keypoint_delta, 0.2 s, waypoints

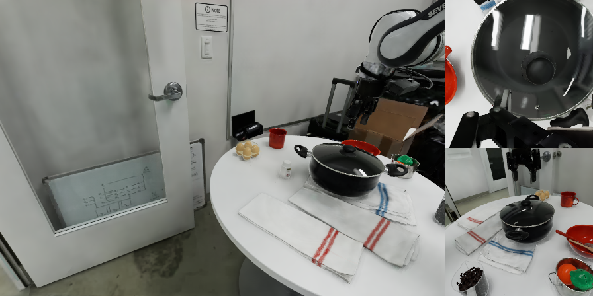R 477 282 704, -1 100 0, -81 0 -58, 84. Camera 517, 1 47 88, 100 -2 0

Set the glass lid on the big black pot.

R499499500501499500500500502
